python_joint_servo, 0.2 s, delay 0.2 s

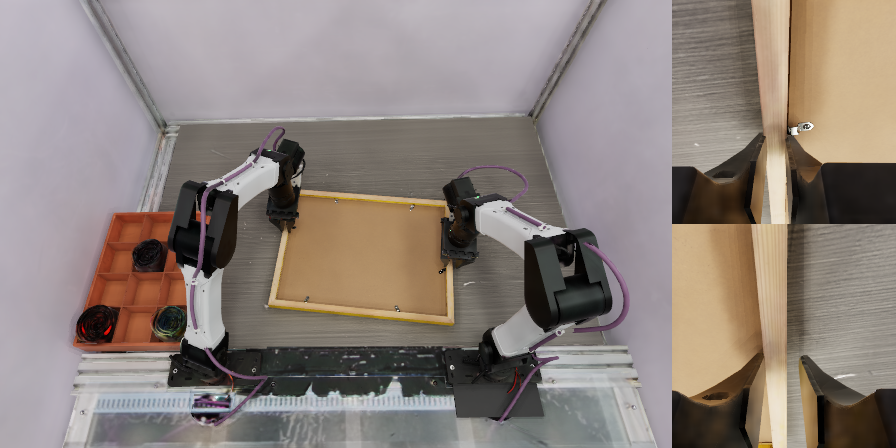R joints 12 90 50 -41 4 19, 248 -250 25, 17 -3 -98, -12 -99 1, 24. L joints -21 120 88 -52 -2 -14, 355 165 25, 10 -1 -99, -12 -99 -1, 15. Camera -172 15 954, 50 2 -87, -1 -100 -2
right.servo_j([0.207, 1.573, 0.872, -0.708, 0.074, 0.327])
right.gripper.move(0.024)
left.servo_j([-0.375, 2.097, 1.539, -0.915, -0.036, -0.247])
left.gripper.move(0.015)

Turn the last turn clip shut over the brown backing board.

right.servo_j([0.215, 1.548, 0.943, -0.815, 0.065, 0.338])
right.gripper.move(0.062)
left.servo_j([-0.372, 2.112, 1.542, -0.877, -0.036, -0.245])
left.gripper.move(0.000)
